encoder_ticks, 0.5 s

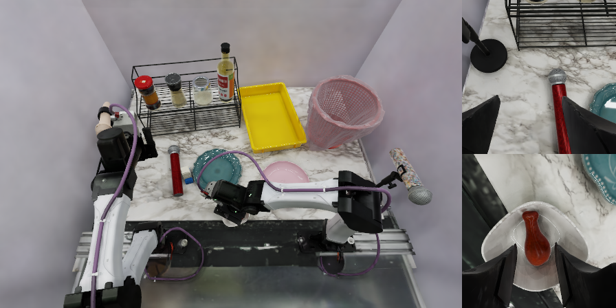R joints 74 98 62 -31 4 6, 100 30 42, 15 35 -92, 92 -39 0, 48. L joints 7 46 47 -27 0 0, 285 343 230, 89 12 -44, 13 -99 0, 72. Camera -113 44 852, 49 -1 -87, -1 -100 0
2888,3162,2749,1691,2088,2120,48,2126,2575,2585,1746,2047,2048,72

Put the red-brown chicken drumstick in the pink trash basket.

2880,3168,2714,1715,2081,2109,49,2126,2575,2585,1746,2047,2048,73
